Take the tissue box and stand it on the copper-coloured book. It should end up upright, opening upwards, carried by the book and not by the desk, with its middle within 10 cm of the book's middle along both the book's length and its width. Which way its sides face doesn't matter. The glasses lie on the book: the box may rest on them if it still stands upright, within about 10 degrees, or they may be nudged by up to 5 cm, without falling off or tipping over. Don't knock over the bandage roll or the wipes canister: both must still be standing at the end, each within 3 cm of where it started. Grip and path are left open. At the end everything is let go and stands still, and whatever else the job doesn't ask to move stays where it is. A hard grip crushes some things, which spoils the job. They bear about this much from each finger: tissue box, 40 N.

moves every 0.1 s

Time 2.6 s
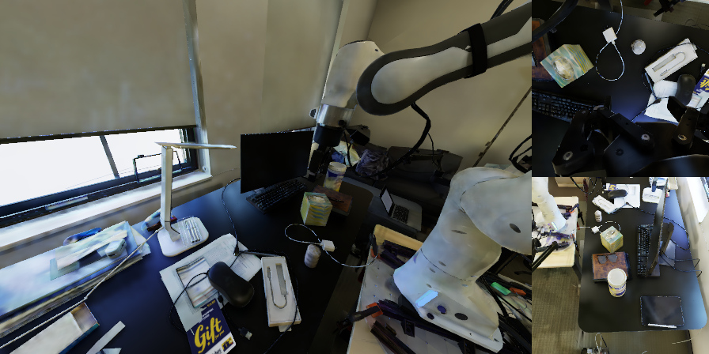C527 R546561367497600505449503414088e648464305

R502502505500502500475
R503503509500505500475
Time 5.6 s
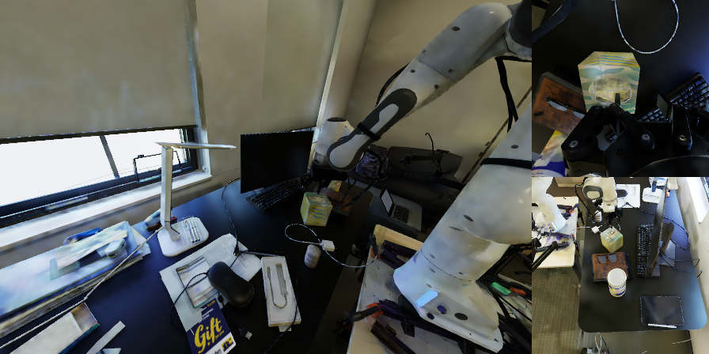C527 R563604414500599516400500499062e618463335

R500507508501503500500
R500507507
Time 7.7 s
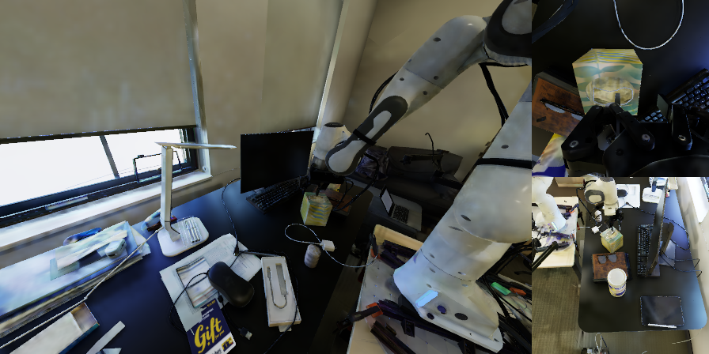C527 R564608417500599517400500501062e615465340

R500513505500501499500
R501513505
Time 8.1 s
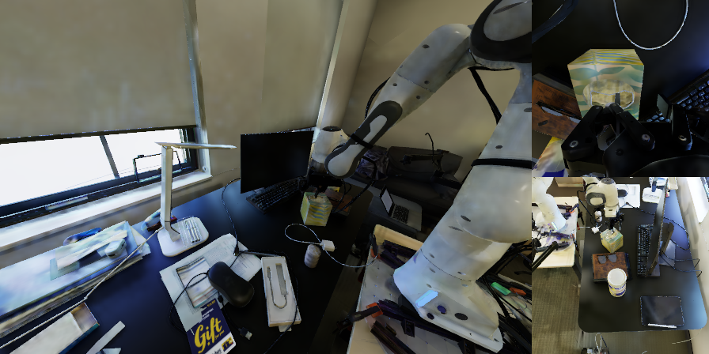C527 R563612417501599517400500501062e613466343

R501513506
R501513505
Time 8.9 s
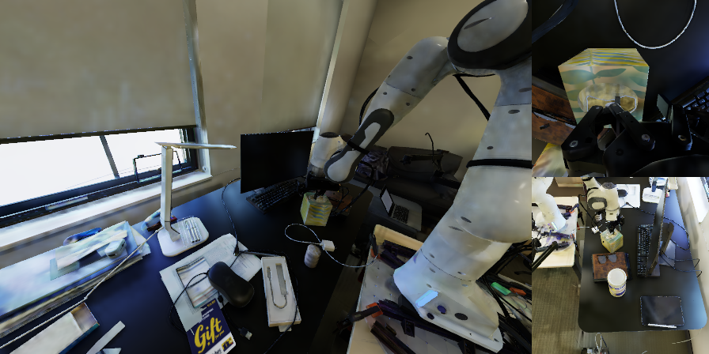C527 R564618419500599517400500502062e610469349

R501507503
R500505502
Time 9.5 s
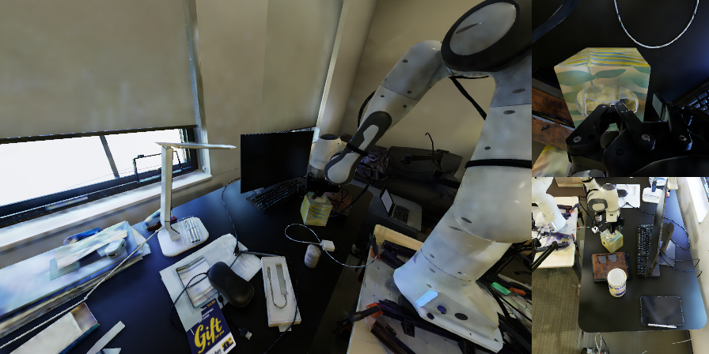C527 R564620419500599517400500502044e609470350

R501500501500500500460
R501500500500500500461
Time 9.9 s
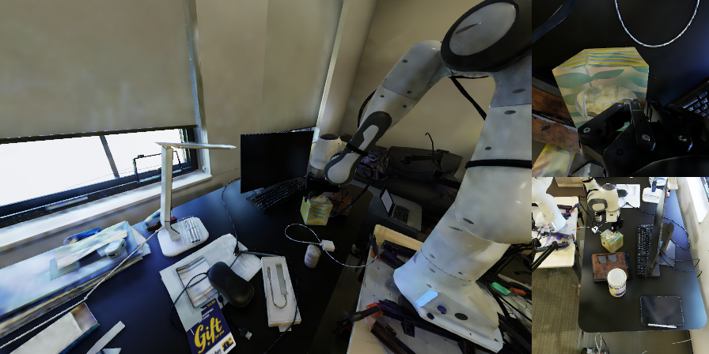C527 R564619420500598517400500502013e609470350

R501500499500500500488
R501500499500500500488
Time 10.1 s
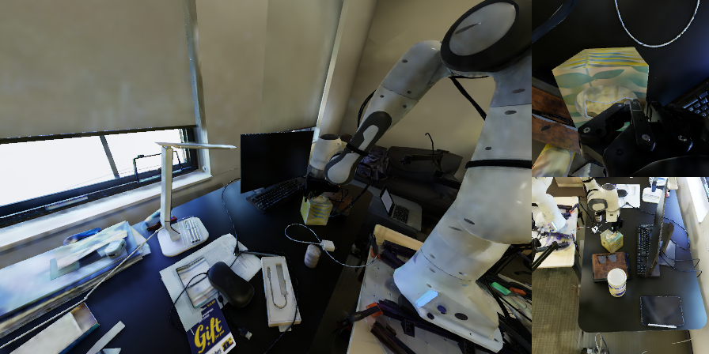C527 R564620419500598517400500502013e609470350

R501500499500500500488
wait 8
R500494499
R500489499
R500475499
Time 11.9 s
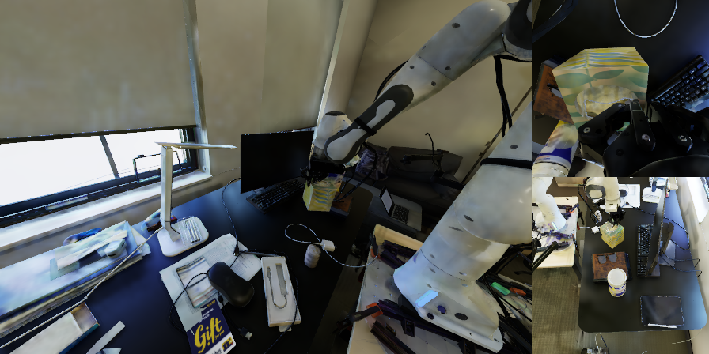C527 R564597422500598519400499503013e619463334

R514470498
R511484497
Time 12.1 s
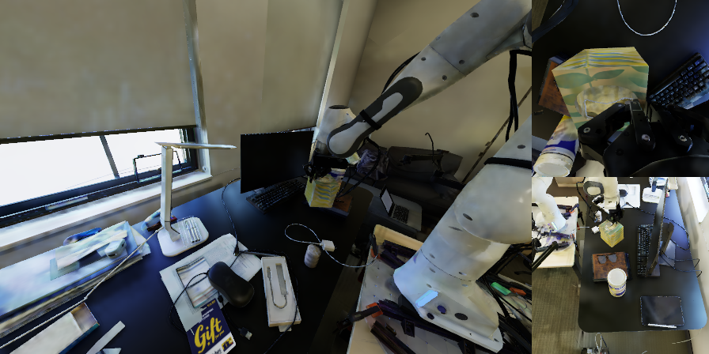C527 R565592422500598520400499503013e621462331

R507492496
R504494496
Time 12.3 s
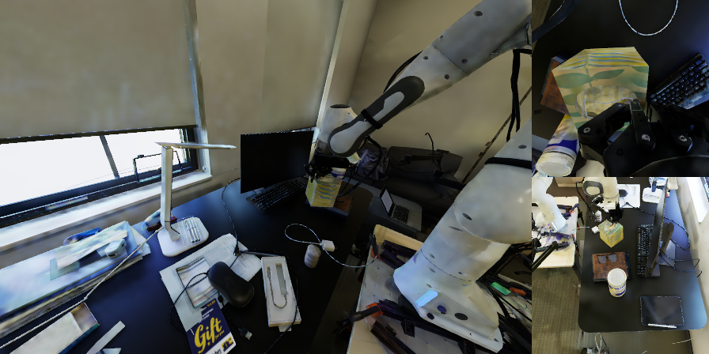C527 R566592422500598519400500503013e622462330

R503494496
R503494497
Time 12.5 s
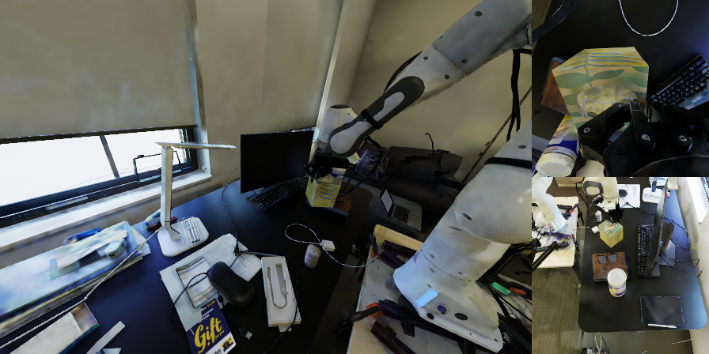C527 R566592422500598519400500502013e622462330

R502494497
R502493498
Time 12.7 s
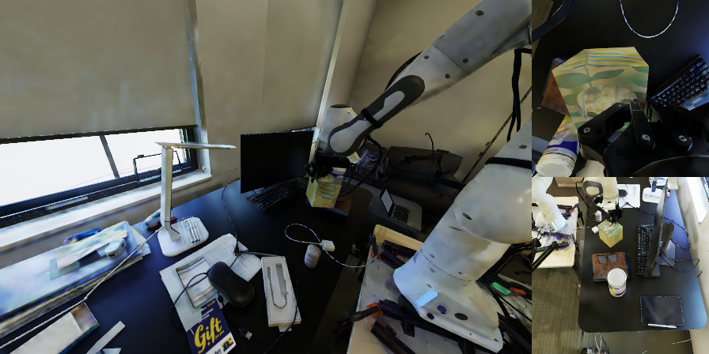C527 R567592421500598518400500502013e622462330

R500494499
R499496500
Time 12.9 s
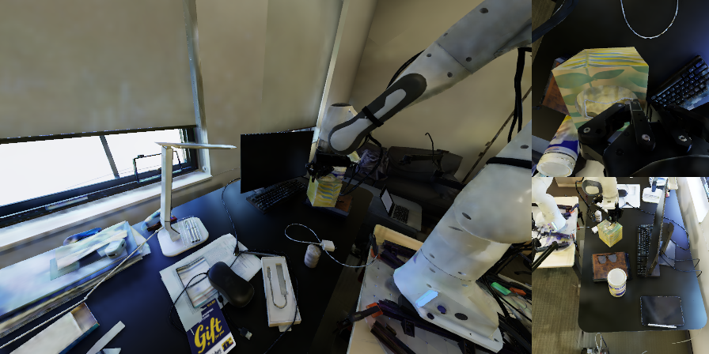C527 R567591421500598518400500502013e622462329

R498498500
hold
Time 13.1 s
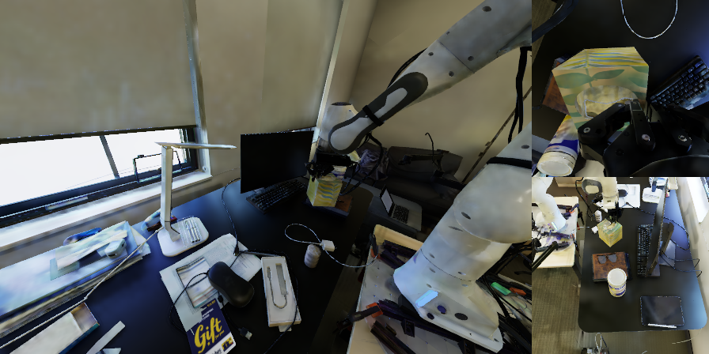C527 R567590421500598518400500502013e623462329

hold
R500501502
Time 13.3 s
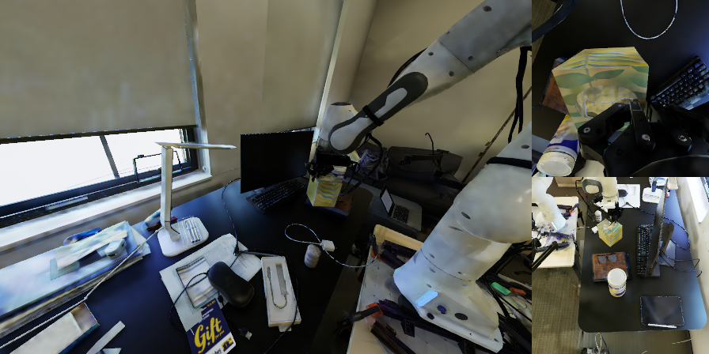C527 R567590421500598518400500502013e623462329

R500501502
R499501502
hold
R499502501
R499502500
R499502500
R499502500
hold
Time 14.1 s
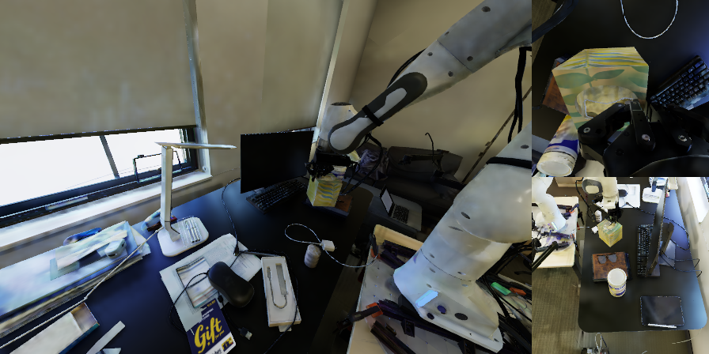C527 R567591421500598517400500502013e622462329

hold
hold
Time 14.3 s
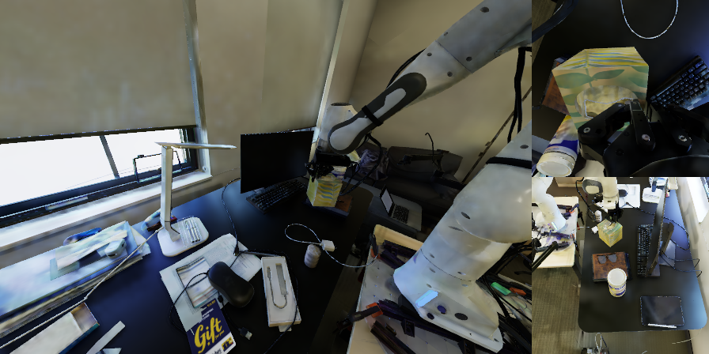C527 R567591421500598517400500502013e622462329

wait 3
R506499504500503500490
R511499508500505500490
R524498516500509500490
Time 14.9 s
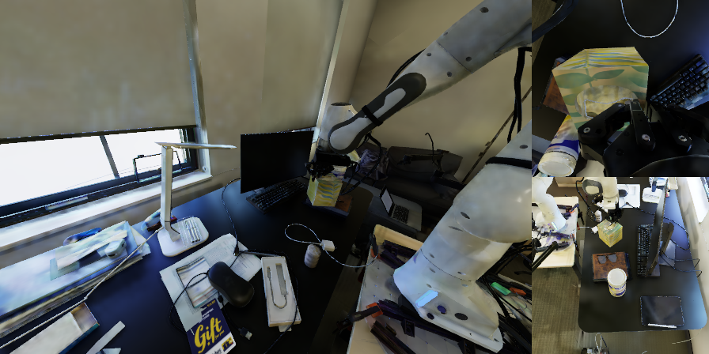C527 R568591422500598517400500502013e622462329

R534497523500513500490
R531497521500512500490
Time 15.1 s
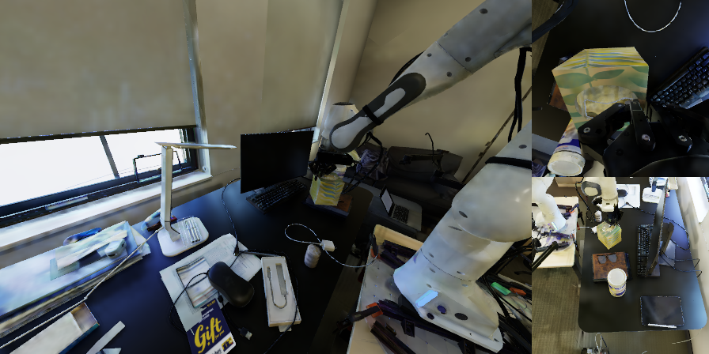C527 R571590424501598517400500507013e623462330

R533498522500513500490
R534498523500514499490
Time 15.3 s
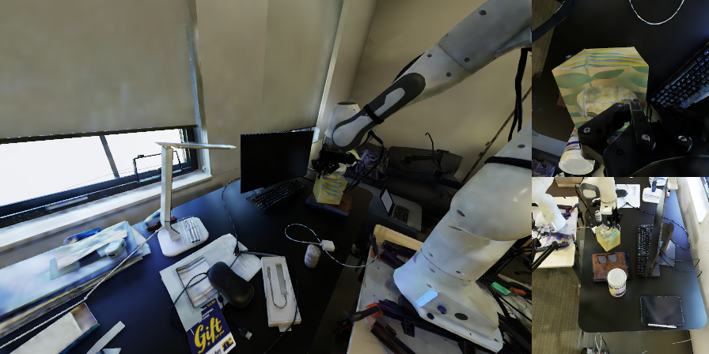C527 R578590429502598517401499515013e623462330

R538498526500515499490
R531499521500512499490
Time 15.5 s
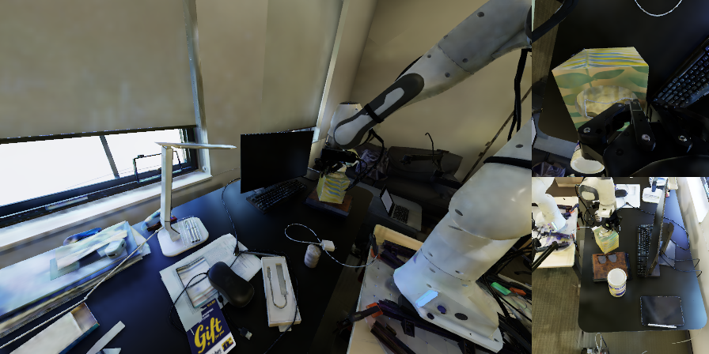C527 R581589431503599517402499520013e624462331

R532499522500512499490
R534500523500514499490
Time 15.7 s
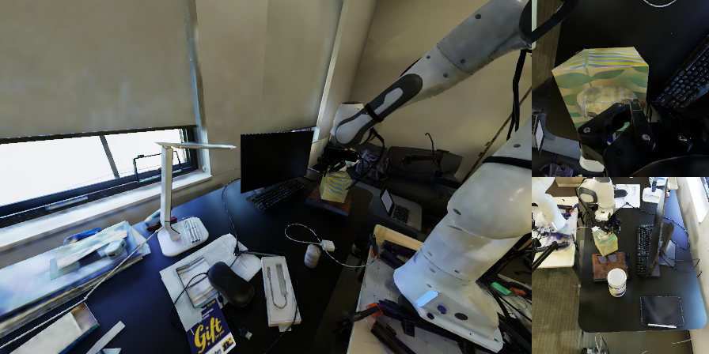C527 R587589435504599517404499527013e624462333

R539500527500515499490
R532500522500512499490
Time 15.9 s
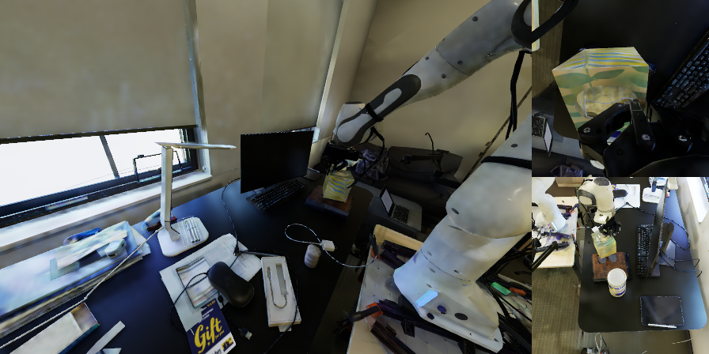C527 R592589439505599517406499534013e624462334

R533502523500512499490
R534503524500513499490
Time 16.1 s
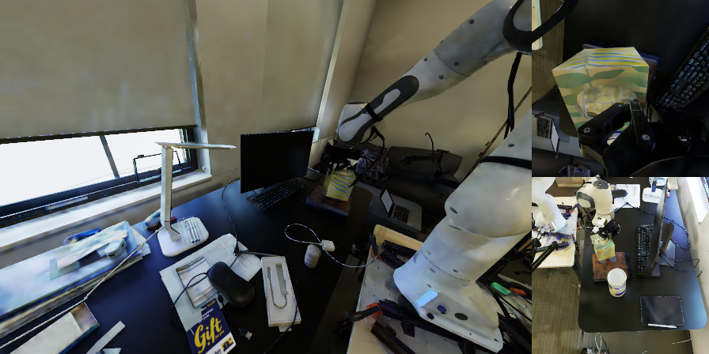C527 R597589442506598516408499539013e624463336

R538503527499515499490
R531503522499512499490
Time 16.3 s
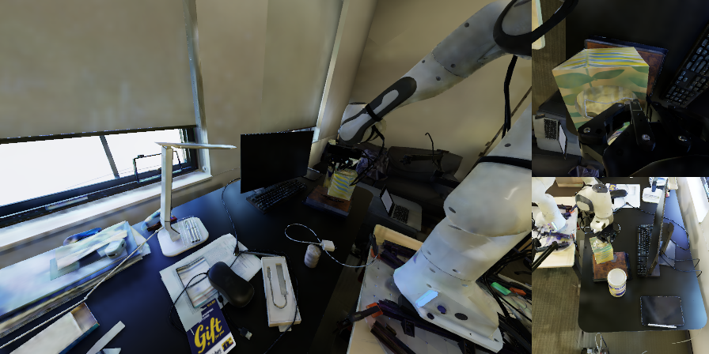C527 R601589444506599516410499543013e624463337

R531504523499513499490
R532506524500514499490
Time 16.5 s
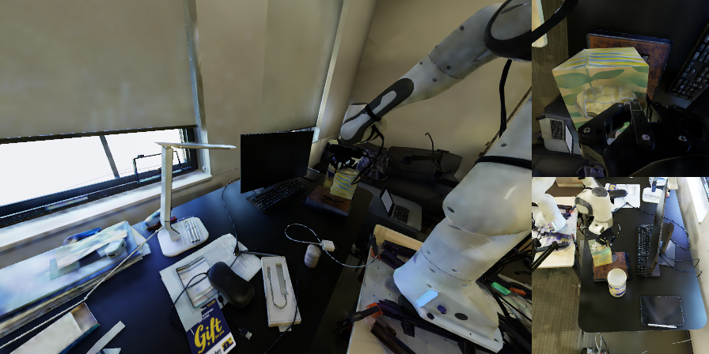C527 R606589448508599515412499548013e624464340

R535508526500515499490
R529507521499512499490
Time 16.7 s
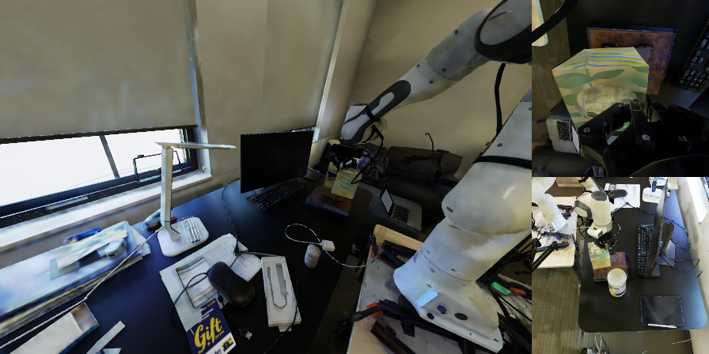C527 R612590452509598515416500555013e624464343

R526509520499509499490
R522510518499507500490
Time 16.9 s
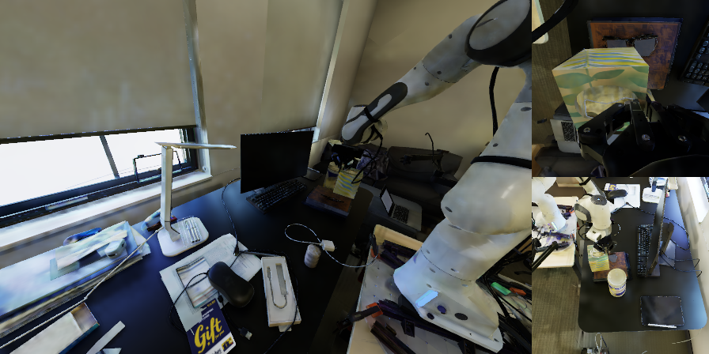C527 R615591455510598514419500558013e624465346

R520510516500506500490
R519510515500505500490
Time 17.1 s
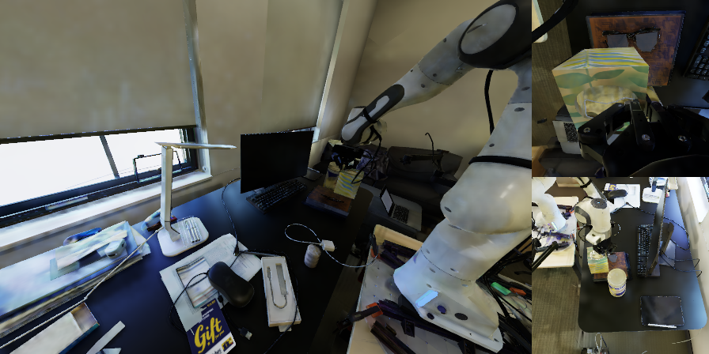C527 R618593457510599513420500560013e623466348

R514507511500503500490
R511507509
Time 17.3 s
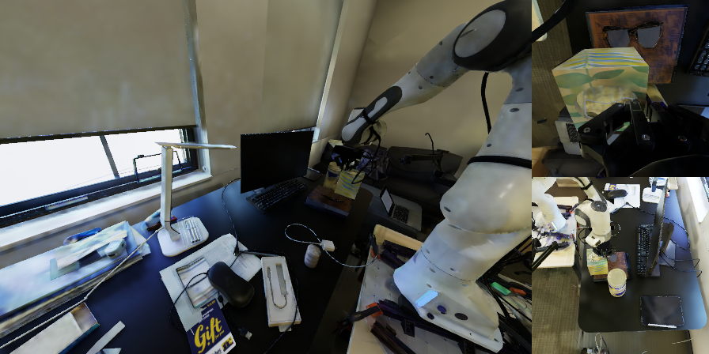C527 R620594458511599513421501562013e623467350

R509507508
R509507508
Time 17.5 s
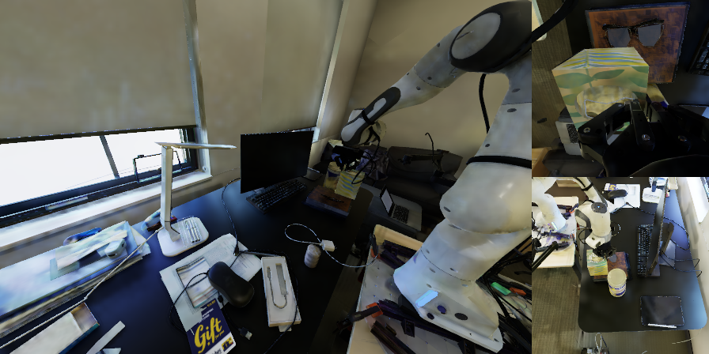C527 R620595459511599512422501562013e623467351

R510507509
R510507509
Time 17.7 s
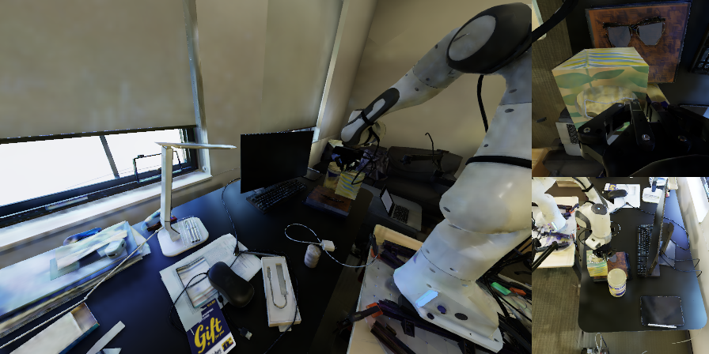C527 R621596459511599512422501562013e623468352

R509507509
R508507509
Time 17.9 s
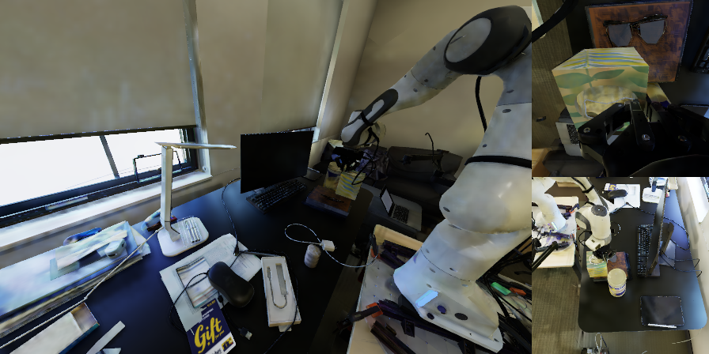C527 R622597460511599512422501562013e623468353

R507506507
R506504506
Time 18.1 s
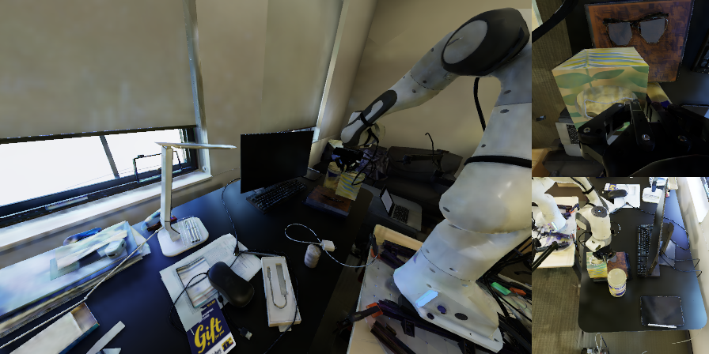C527 R622597460511599512422501562013e623469354

R505502505
R504501505
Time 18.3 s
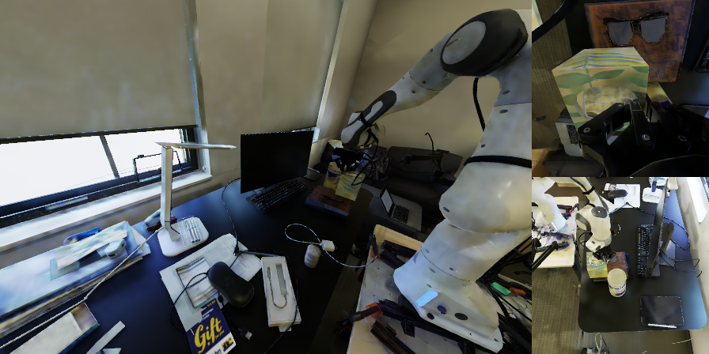C527 R622598460511599512422501562013e623469354

R504500505
R504501503
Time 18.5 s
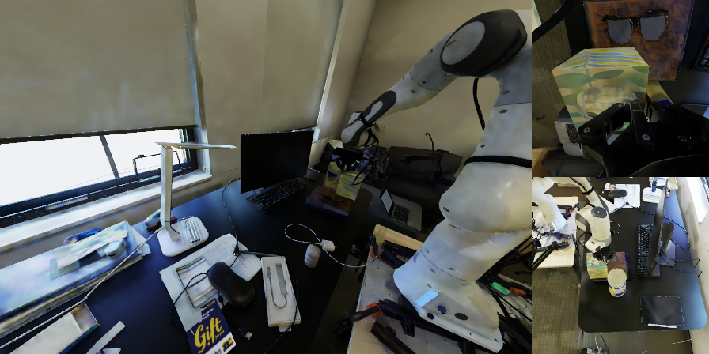C527 R623597461511599513422501562013e623469354

R502501501
hold
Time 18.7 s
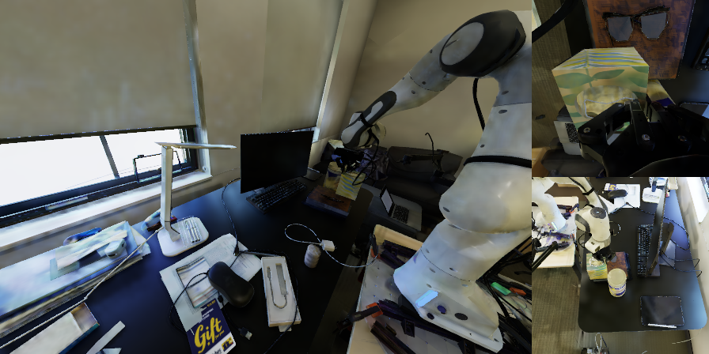C527 R624598462511599513422500562013e623469354

hold
hold
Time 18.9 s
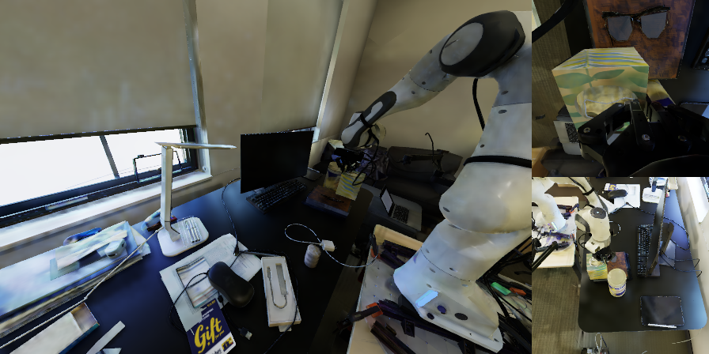C527 R624598462511599513422500562013e623469355

hold
hold
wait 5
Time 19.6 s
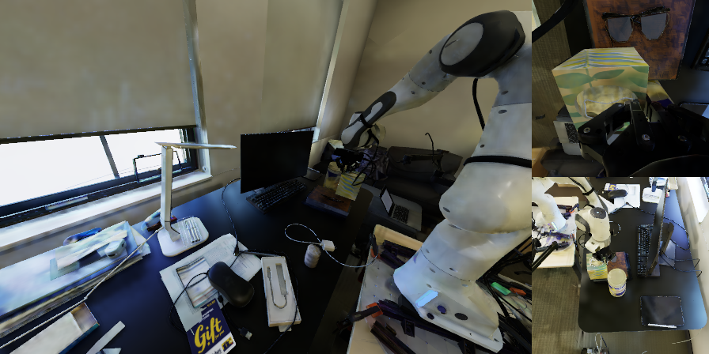C527 R623598462511599513422500562013e623469355

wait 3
R502501501
R503504503
R503505503
R503507503
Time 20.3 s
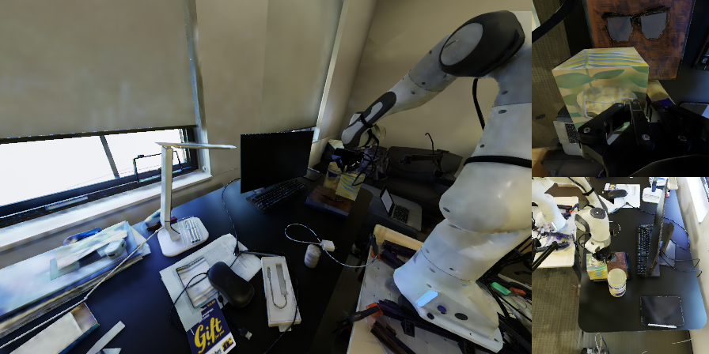C527 R624598462510599514422500562013e623469355

R503510504
R503510504
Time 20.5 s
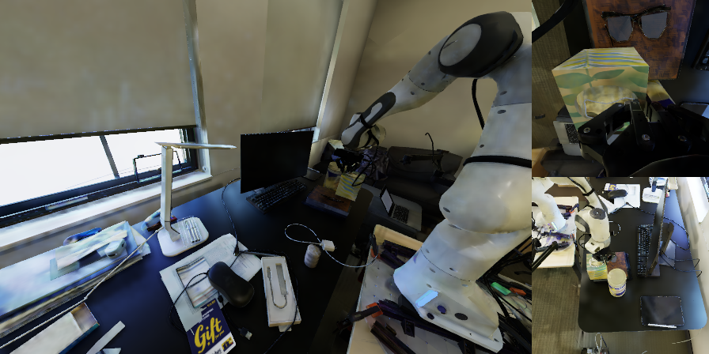C527 R624599462510599514422500562013e623469355

R503512504
R503512504
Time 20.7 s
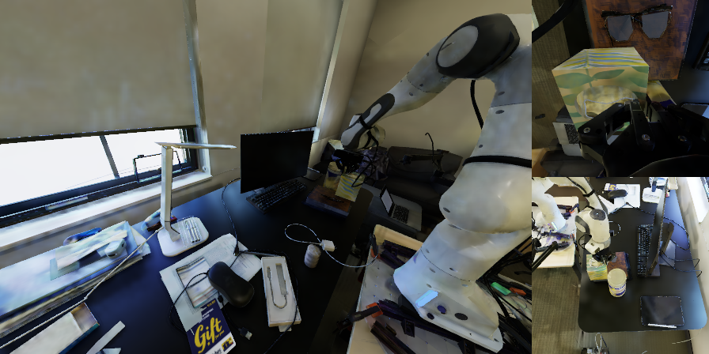C527 R624600462510599514422500562013e622470356

R503511504
R502511504
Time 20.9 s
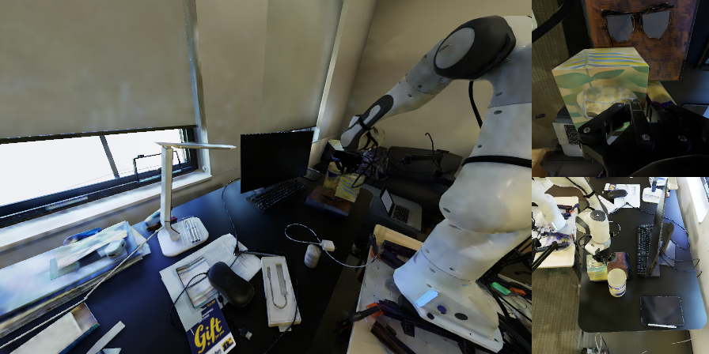C527 R624602462510599514422500562013e622470357

R502512504
R502511503
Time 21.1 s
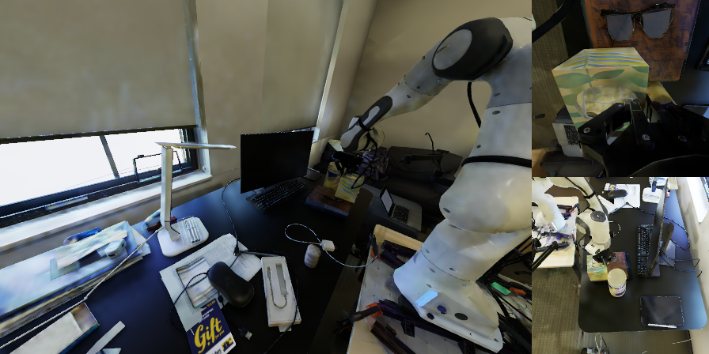C527 R624603462510599514422500562013e622471357

R502511503
R502512503
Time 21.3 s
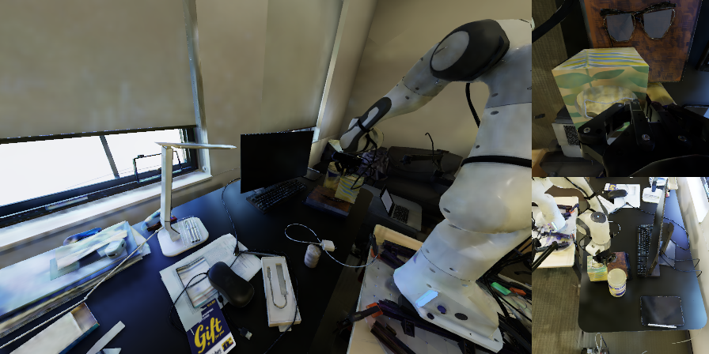C527 R624604462511599514422500562013e622471358

R502511503
R502512503
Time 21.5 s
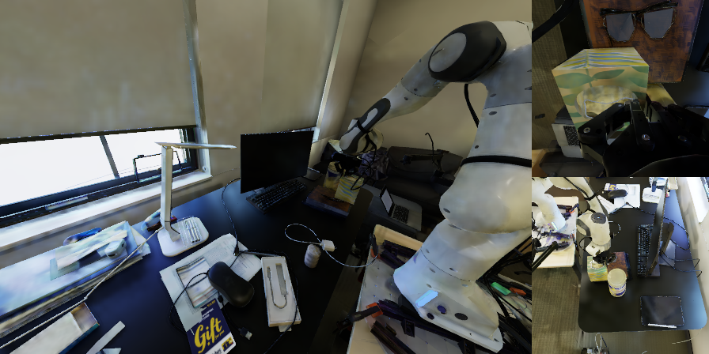C527 R624605462511599514422500562012e621471359

R502512503
R502511503
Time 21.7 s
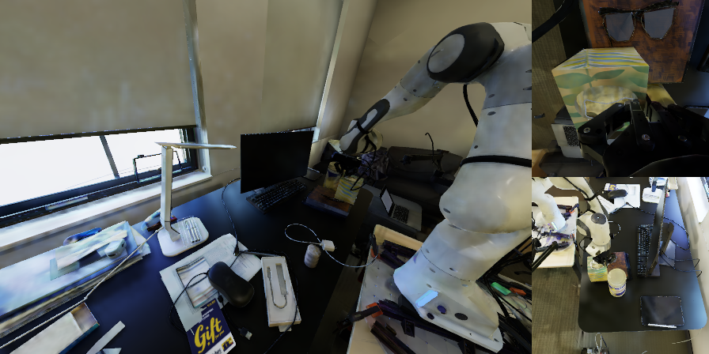C527 R624606462510598514422500562013e621472359

R500500500
hold
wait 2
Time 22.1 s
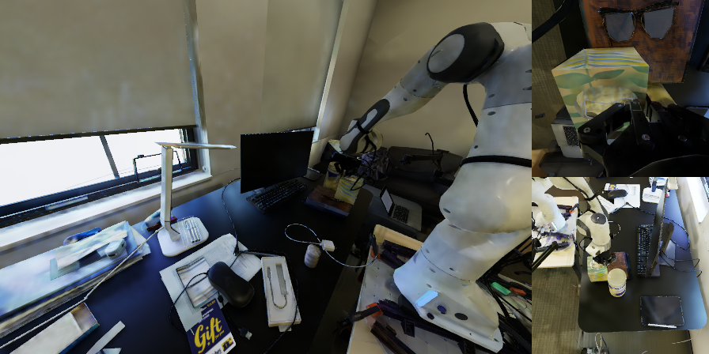C527 R624606462510598514422500562012e621472359

R500500500500500500532
R500500500500500500532
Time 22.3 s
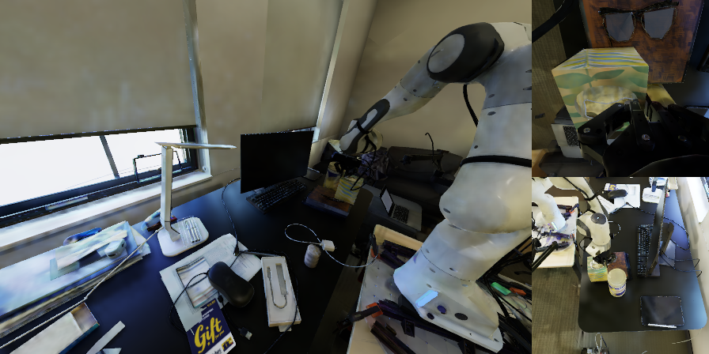C527 R624606462510598514422500562018e621472359

R500499500500500500531
R500498500500500500521
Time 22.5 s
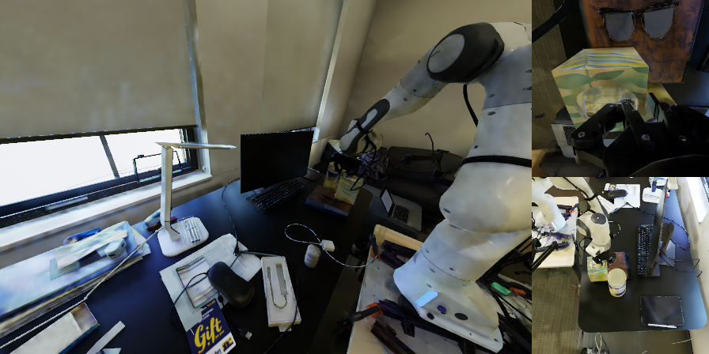C527 R624606462510598514422500562037e621472359

R499492499500500500512
R499486498
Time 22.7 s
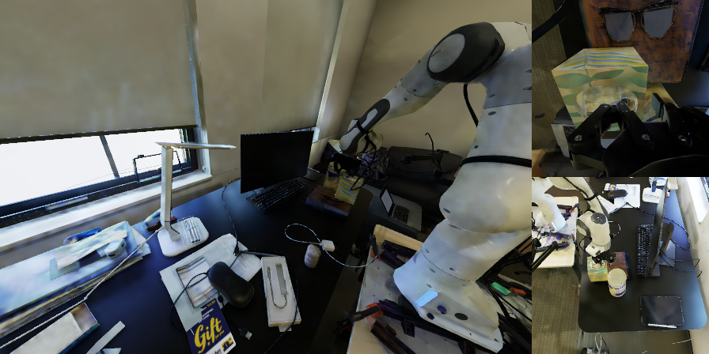C527 R624605462510598514422499562044e621471359

R497473495
R496461492
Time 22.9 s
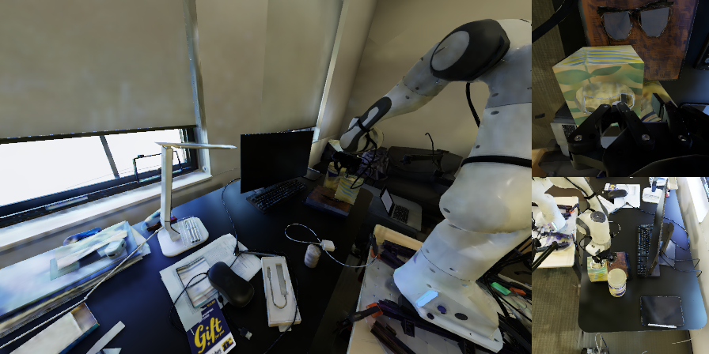C527 R623602463510598515422498562044e622470357

R496454489
R497451487
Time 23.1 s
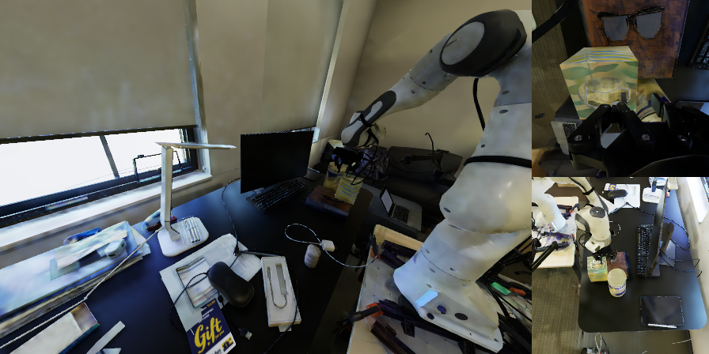C527 R622595462509598515422497562044e623468353

R499459488
R501468489
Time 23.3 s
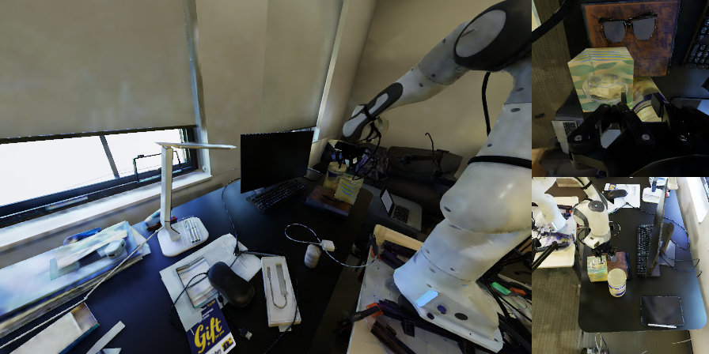C527 R621590462508598515422497562044e624467349

R504482491498500497500
R505493493498500497500
